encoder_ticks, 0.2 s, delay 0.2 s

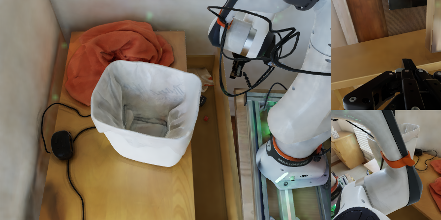R joints -61 14 -4 -156 44 169 -101, 130 -348 -14, 11 3 -99, 12 99 5, 3. Camera 332 433 1022, 4 -51 -86, -100 -7 0
1355,2207,2004,269,2545,3968,894,3

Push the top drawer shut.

1184,2333,2186,335,2779,4059,634,0
